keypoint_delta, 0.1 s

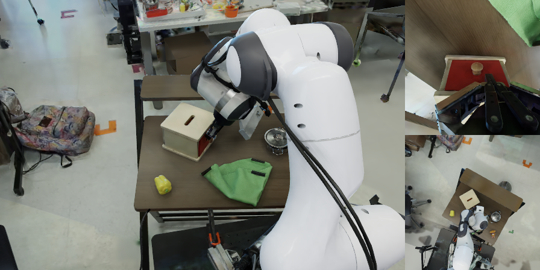R 25 896 941, -39 90 18, -42 0 -91, 0. Camera 984, 0 69 73, 100 0 0

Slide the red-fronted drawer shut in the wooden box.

R495500502504502504500502496
